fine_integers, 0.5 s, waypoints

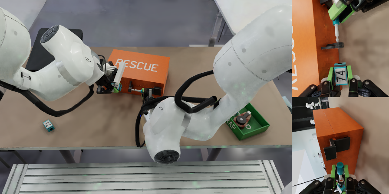R 454 -8 67, 95 15 -29, -30 8 -95, 13. L 490 108 70, 24 -45 -86, -91 21 -36, 24. Camera -135 12 713, 66 -3 -75, -2 -100 2
45449,-830,6686,-14047,13653,-8773,1332,49006,10767,6977,17523,-23873,7914,2396

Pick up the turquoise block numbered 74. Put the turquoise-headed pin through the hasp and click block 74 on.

46103,1470,6538,-14036,13682,-8763,19,49011,10714,6948,17529,-23884,7929,39
